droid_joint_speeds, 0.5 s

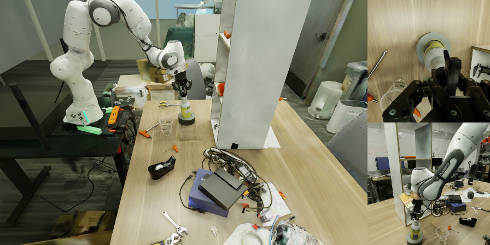R joints -11 26 29 -124 -33 154 133, 563 196 230, 14 2 -99, 99 0 14, 32. Camera 579 -1000 872, -1 80 -59, 100 1 0

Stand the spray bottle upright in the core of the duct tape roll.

[0.08, 0.12, -0.04, 0.20, 0.08, -0.19, -0.07, 1.00]
